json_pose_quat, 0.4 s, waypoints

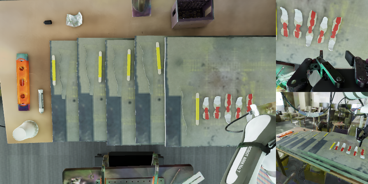R 457 -430 189, 1 1 -100, 21 -98 -1, 60. Camera 614 9 1046, -6 -1 -100, 2 -100 1
{"arm": {"position": [0.457, -0.430, 0.189], "rotation": [0.006, -0.994, -0.105, -0.004], "gripper": 0.060}}

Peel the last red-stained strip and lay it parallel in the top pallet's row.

{"arm": {"position": [0.457, -0.400, 0.249], "rotation": [0.003, -0.955, -0.296, -0.001], "gripper": 0.088}}
